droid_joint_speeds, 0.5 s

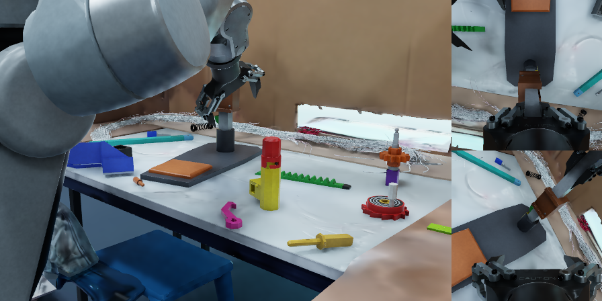R joints -70 64 8 122 -38 -33 -42, 416 -61 125, 63 39 -67, 78 -35 52, 101. L joints -43 -69 87 -101 12 9 66, 502 47 206, 34 9 -94, -26 97 0, 24. Camera -270 -672 272, 71 66 -24, 68 -73 1

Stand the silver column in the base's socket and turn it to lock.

[0.00, 0.00, 0.00, 0.00, 0.00, 0.00, 0.00, 0.00, -0.04, 0.08, 0.05, -0.06, 0.13, -0.31, -0.14, 1.00]
